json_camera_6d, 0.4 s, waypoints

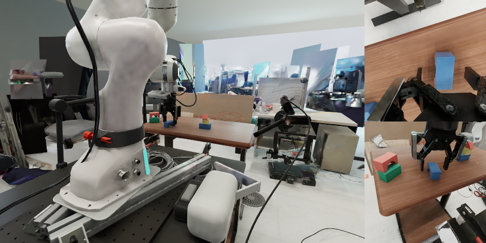R -68 6 991, 0 97 25, -75 -17 64, 75. Camera 280, 0 -97 -25
{"arm": {"position": [-0.068, 0.006, 0.991], "rotation": [-0.658, 0.186, -0.730, -0.753, -0.168, 0.636], "gripper": 0.075}}

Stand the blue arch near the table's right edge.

{"arm": {"position": [-0.069, 0.006, 0.990], "rotation": [-0.657, 0.186, -0.730, -0.754, -0.168, 0.636], "gripper": 0.014}}
